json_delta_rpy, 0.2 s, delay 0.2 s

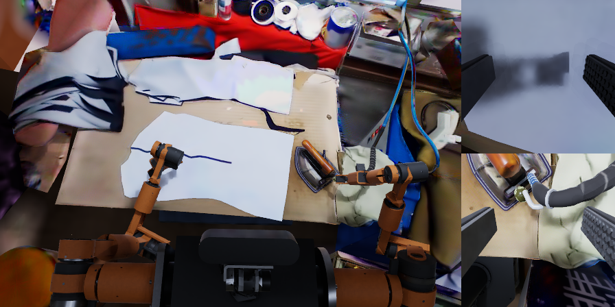R 378 -396 186, 26 2 -97, -2 -100 -2, 72. L 458 300 32, 12 7 -99, 50 -86 0, 73. Camera -29 24 1380, 39 1 -92, 2 -100 0

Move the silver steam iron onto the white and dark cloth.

{"right": {"position": {"x": 26.7, "y": 14.8, "z": 3.8}, "rotation": {"roll": 0.3, "pitch": -1.4, "yaw": 8.9}}}
